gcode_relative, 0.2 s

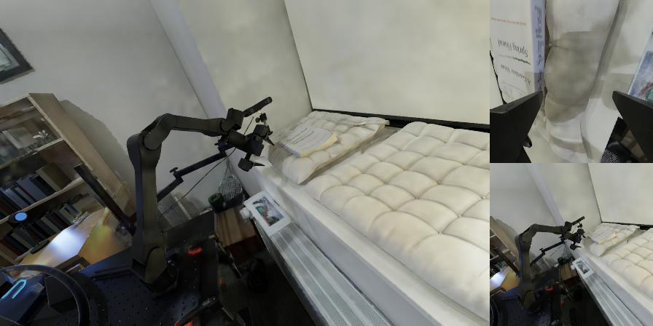R 413 340 75, 59 15 -79, -76 -22 -61, 86. Camera 322 -384 411, -1 91 -42, 91 -17 -38

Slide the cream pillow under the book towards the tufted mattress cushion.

G91 G1 X0.9 Y1.2 Z-2.4
